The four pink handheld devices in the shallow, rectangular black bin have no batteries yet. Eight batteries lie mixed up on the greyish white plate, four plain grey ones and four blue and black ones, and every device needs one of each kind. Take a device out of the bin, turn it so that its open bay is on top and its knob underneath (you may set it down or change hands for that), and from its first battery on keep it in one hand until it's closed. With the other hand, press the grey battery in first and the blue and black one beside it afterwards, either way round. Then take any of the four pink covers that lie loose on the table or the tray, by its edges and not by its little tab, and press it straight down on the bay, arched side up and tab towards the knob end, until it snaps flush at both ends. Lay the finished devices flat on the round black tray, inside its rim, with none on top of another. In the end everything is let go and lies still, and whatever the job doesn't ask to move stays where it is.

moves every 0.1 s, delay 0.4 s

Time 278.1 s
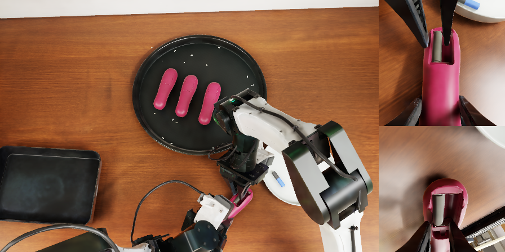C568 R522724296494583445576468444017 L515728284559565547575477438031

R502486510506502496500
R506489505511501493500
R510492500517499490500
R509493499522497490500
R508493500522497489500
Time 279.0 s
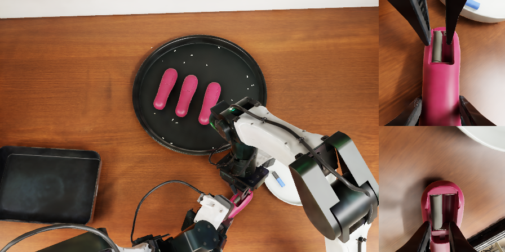C568 R523724295501592461574473439017 L515728284559565547575477438030

R499490505506499500500
R498490504505499501500
R498490504505499501500
R498490504505499501500
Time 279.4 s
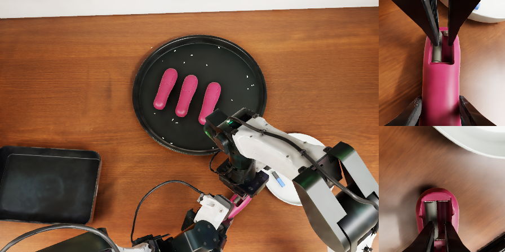C568 R525725295506594468572473436010 L515728284559565547575477438030

R498492503504499501500
R499495502
hold
hold
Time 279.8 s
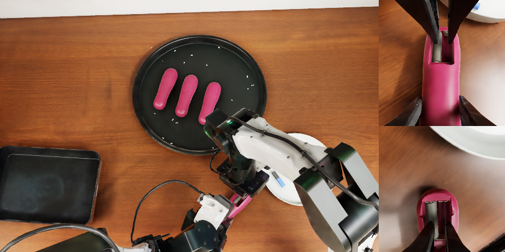C568 R525724296506595470573475436010 L515728284559565547575477438030

hold
R499503500
R499505501
R499504501
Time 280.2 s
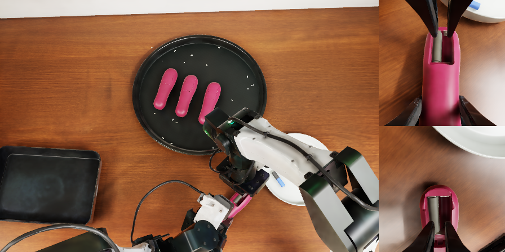C568 R525723297506596472573477436010 L515728284559565547575477438030

R500502499
R500506497498500499500
R500509495496500499500
R500509495496500499500
R500509496496500499500
R500509496496500499500
R500509496496500499500
R500509496496500499500
R500509496496500499500
R500508496496500499500
R499505497
R499502499
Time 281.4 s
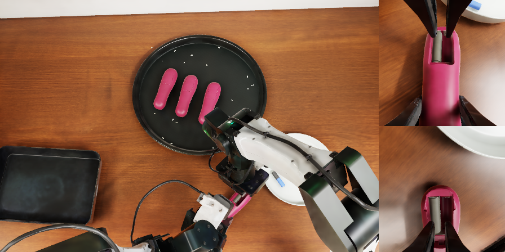C568 R524723297506596473573477436010 L515728284559565548575477438030

hold
hold
hold
R499511498499499500500
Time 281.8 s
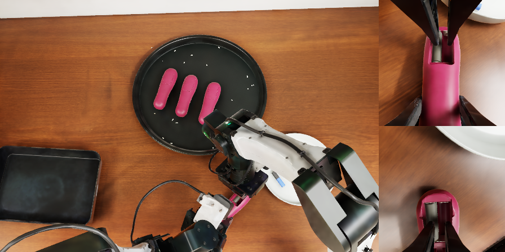C568 R524725296507595470573474436010 L514728284559565548575477439030

R498523496497499499500
R499521495497499499500
R501517494497499499500
R501517494497499498500
R502517494497499498500
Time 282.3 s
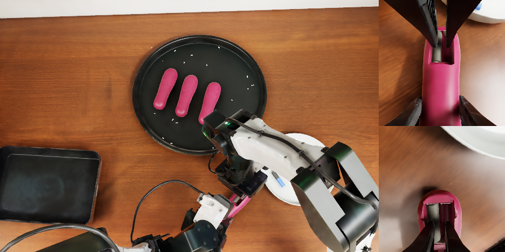C568 R524727296507595469573474436010 L514728284559565548575477439030

R502517494497499498500
R502517494497499498500
R502517494497499498500
R502517494497499498500
R498499505501500501500
R494481516505501504500
R495474514503501503500
R496470512502500502500
R498479507502500501500
R499489505502499501500
R499493505502500502500
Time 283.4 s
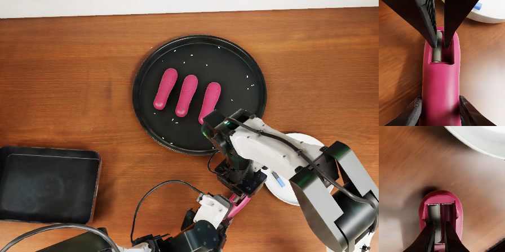C568 R523724297507595469573474436010 L514728284559565548576477439030

R499492506502500502500
R499492506502500502500
R499493506503500502500
R510490507507484508500
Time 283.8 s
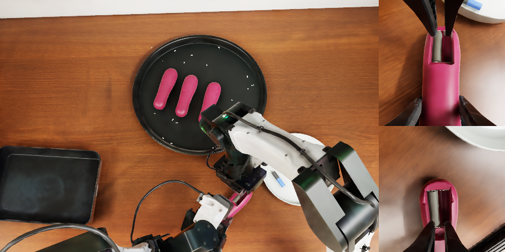C568 R523722297508594467573472437010 L514728284559565548576477439030

R521486508511467513500
R530484506516456516500
R535484507519452515500
R536488507521450512500
R536492506522449509500
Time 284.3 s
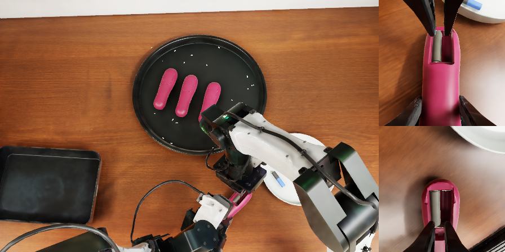C568 R524721297505596471581479445010 L514728284559565548576477439030

R536494506524450506506
R535495506525451504506
R533496505525455501506
R531498505524458499500
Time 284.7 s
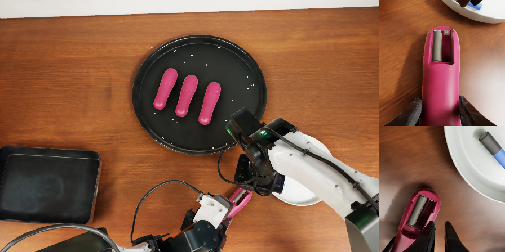C568 R534718299494600494599505485010 L514728284559565548576477439030

R527500504521465497505
R523502504519472496500
R516510503511479496500
R511517502504485496500
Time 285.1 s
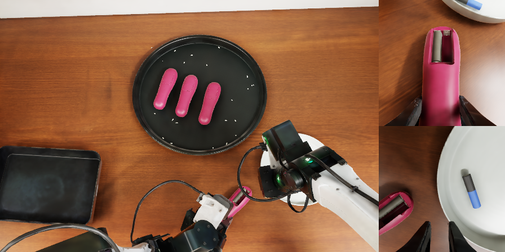C568 R543716302484597518595510529018 L514728284559565548576477439030

R505519501499490497500
R503520498496494497500
R502514497497497499500
R502508497
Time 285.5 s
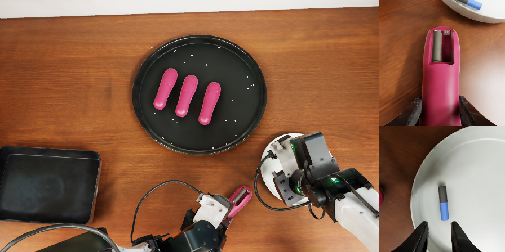C568 R549718305482594530586500550021 L514728284559565548576477439030

R502504497
R503504496
R503504496
R503504497
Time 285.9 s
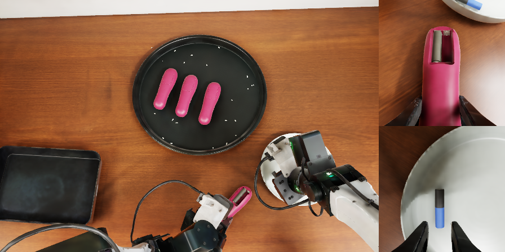C568 R549722306483595526584500555021 L514728284559565548576477439030

R502503498
hold
hold
hold
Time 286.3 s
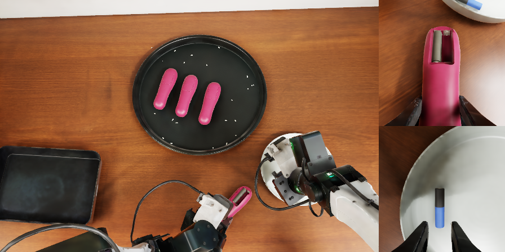C568 R550723305483595525584500555021 L514728284559565548576477439030

hold
hold
R500505500499500499500
R499510500497500499500
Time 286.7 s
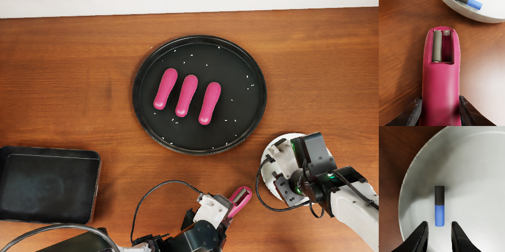C568 R550723305483595525584501555021 L514728284559565548576477439030

R500515499495500498500
R500518498494500498500
R500514499496500499500
R500512499497500499500
R500508499
R500507499
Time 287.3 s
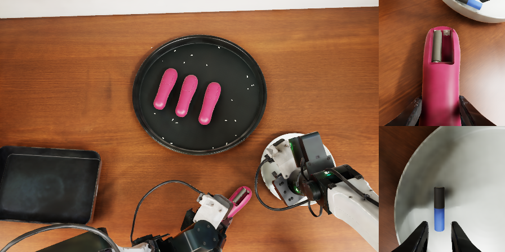C568 R550727305484596522584502555021 L514728284559565548576477439030

R500504499
R500503499
R500503499
R500503499
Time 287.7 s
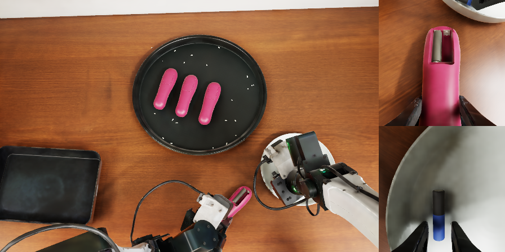C568 R550729305484597521584502555021 L514728284559565548576477439030

R500502499
hold
hold
hold
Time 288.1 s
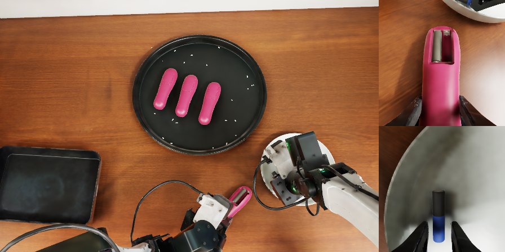C568 R550730305484597520584502555021 L514728284559565548576477439030

R500500500500500500479
R500500501500500500479
R500500500500500500491
R500500500500500500491
R500500500500500500491
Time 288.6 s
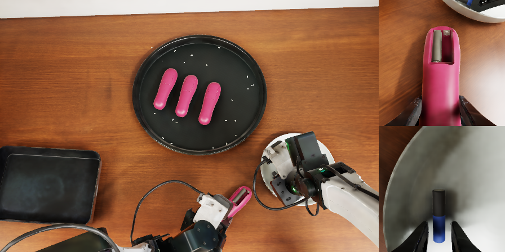C568 R550730305484597519584502555009 L514728284559565548576477439030

R495474508502508504491
R491448515504515509491
R489438515504529515491 L501500500507507505490
R486438517504539519491 L501499500513514511490
R485462494494547521491 L500500500520522517490
R483481479488550522491 L500500501525526521490
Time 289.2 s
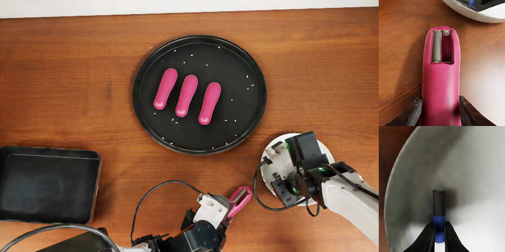C568 R551727302485598515586505551009 L514728284559565548576477439030

R478487478487553523491 L500500502525524520490
R475491476486554524491 L499500504524522519490
R475495475484554524491 L498500505519515515490
R475496475483555524491 L498500506514510511490
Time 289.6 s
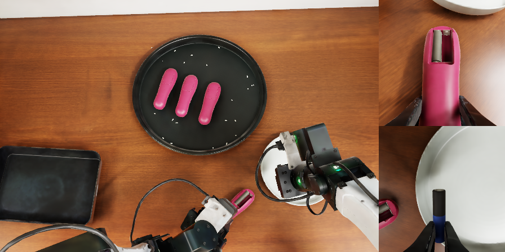C568 R547714303477595522597520514009 L515728283560566546565493425030

R475497477483551524491 L497499506510505507490
R476499477483549523491 L497499507507502505490
R479501479484541520491 L497500506505500504490
R482503481485536518491 L498500506504499503490
